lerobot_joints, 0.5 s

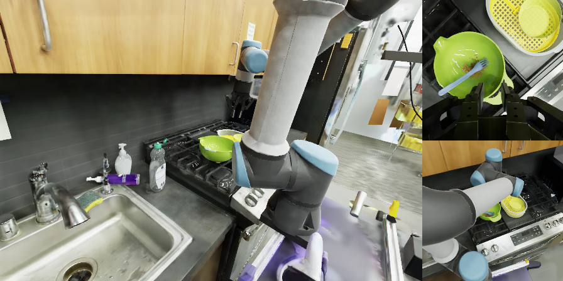R joints -230 -97 123 -122 -89 -10, 383 -240 483, 10 -8 -99, -64 -77 0, 24. Camera -53 525 708, 54 -74 -40, -77 -63 12
{"j1.pos": -230.1, "j2.pos": -97.4, "j3.pos": 122.7, "j4.pos": -122.5, "j5.pos": -88.6, "j6.pos": -10.3, "grip.pos": 28}

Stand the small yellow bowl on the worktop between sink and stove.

{"j1.pos": -238.4, "j2.pos": -78.3, "j3.pos": 116.2, "j4.pos": -138.7, "j5.pos": -86.2, "j6.pos": -18.4, "grip.pos": 28}
